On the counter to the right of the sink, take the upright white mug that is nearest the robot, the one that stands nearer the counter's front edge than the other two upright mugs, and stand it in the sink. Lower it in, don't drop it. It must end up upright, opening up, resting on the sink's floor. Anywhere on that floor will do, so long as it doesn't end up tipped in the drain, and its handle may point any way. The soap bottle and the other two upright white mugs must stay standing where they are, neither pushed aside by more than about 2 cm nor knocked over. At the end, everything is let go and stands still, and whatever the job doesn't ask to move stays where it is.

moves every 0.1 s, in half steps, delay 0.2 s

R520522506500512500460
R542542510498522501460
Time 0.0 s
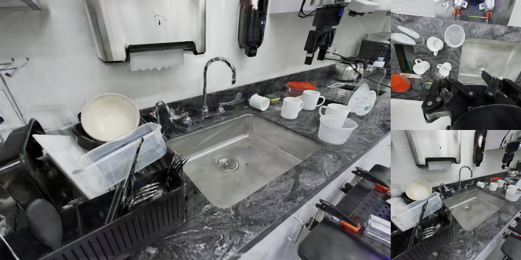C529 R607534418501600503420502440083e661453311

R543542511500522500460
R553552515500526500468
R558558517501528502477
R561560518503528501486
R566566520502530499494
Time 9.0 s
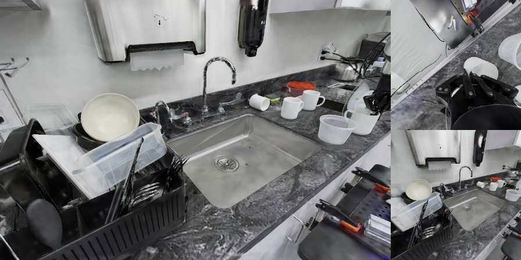C529 R678586411500600499401500514006e663453313

R482374480
R477360480505502498494
R464362479507504497494
R453372480506506495494
R464410484505506496494
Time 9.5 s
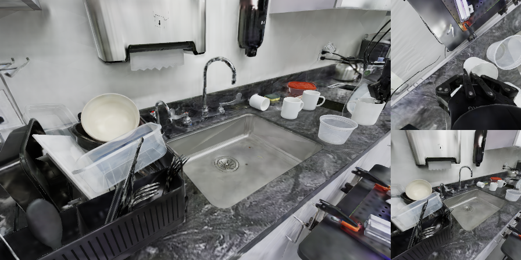C529 R673569408498600498401498512006e664455302

R480446489503506497494
R493474494504506498494
R499486498501508497494
R499490498501508497494
R499490498501508497494
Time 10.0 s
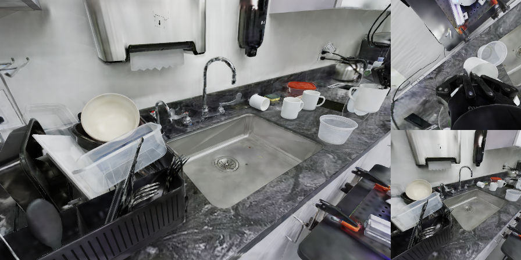C529 R669559406499600500401499511006e664458292

R500490500
R500490500
R502492499
R504494500
R504496500
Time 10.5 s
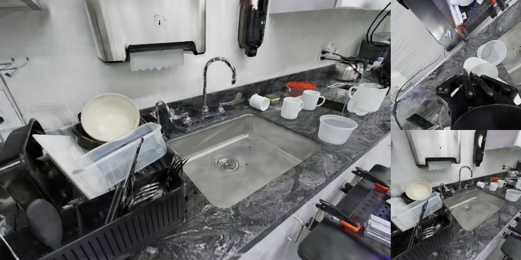C529 R668559406500600500401500515006e664458292

R506500499
R504500500
R504502500
R504502500
hold
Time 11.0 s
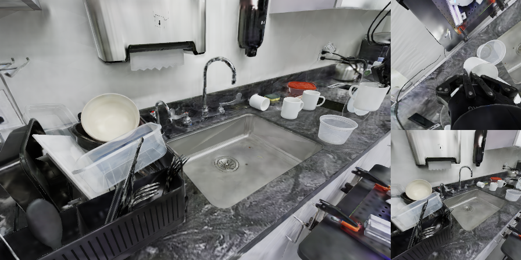C529 R668558406500600500401500515006e664458291

hold
R475488503
R449474504
R447474504
R427478509500500504494
R411484512501500506494
R401490514500500509494
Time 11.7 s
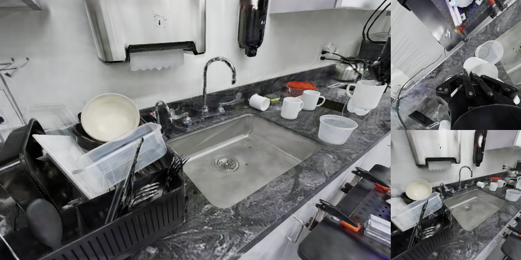C529 R664555407503600500401503514006e663458291

R393496516499500507494
R391504517499502507494
R392510519498502505494
R393518520498502505494
R392522523501502506494
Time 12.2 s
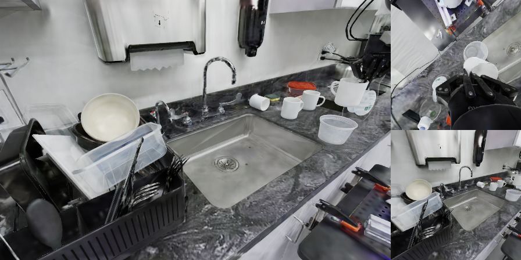C529 R647554408501600500401501513006e663457293

R394524522501502506494
R392528519501502506494
R393530516501504506494
R394532513499504507494
R395534511499504507494
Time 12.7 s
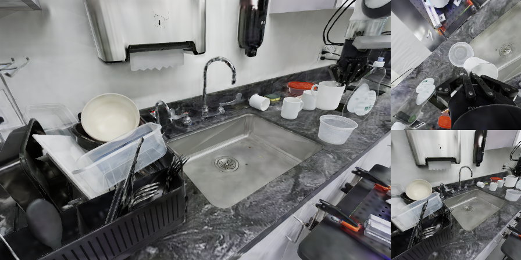C529 R629558409501600501401501513006e661455299

R394536509499502507494
R396538508501502506494
R396542504501504506494
R397546501501504506494
R401548499499504507494
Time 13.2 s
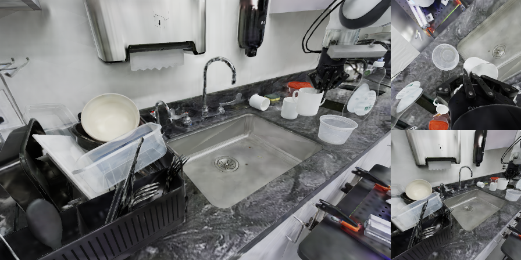C529 R612564409500600501401500513006e657454307

R405554499499504507494
R408560500499504507494
R412564501499504507494
R419574500499504507494
R425582499499504507494
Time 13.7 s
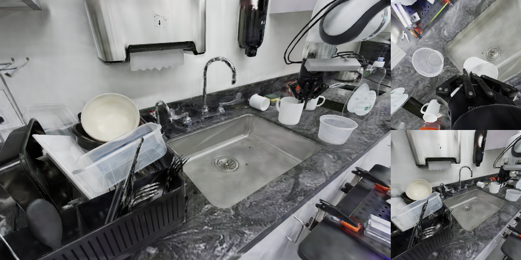C529 R597573407499600501401499513006e652453316

R432584500498504505494
R444592502500504504494
R452596502
R460598503
R471602504
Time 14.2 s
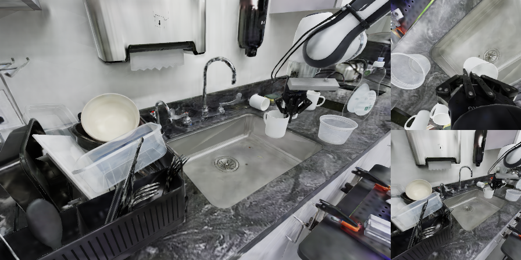C529 R587587406497600501401497513006e645454328

R480604505
R485602505
R489600505
R491590504
R492580506
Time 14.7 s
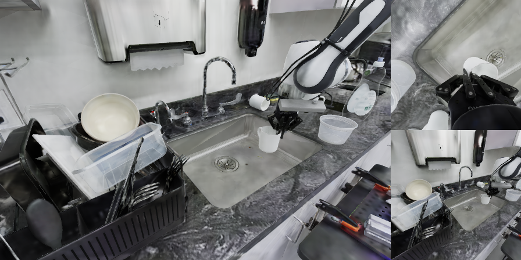C529 R584605406497600500401497514006e638458342

R494554507
R495544509
R495538509
R497534508
R498532505
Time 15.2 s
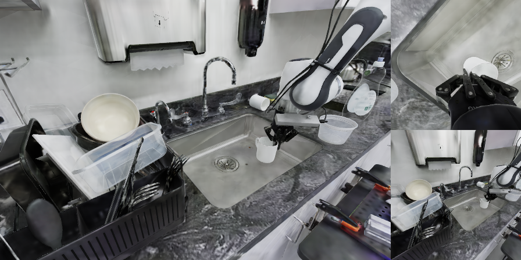C529 R583616406496600499401497514006e633462351

R500528504
R500526504
R500526504
R500524504
R500524504
